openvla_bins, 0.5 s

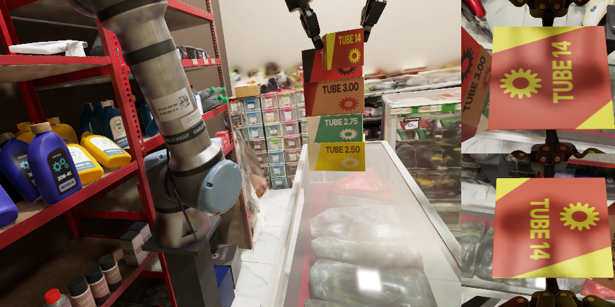R 363 -317 751, -17 93 33, 18 -30 94, 0. L 248 -305 776, 45 87 20, -17 30 -94, 0. Camera 405, -15 -95 -28

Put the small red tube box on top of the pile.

131 64 164 131 146 133 0 134 62 172 132 147 134 1
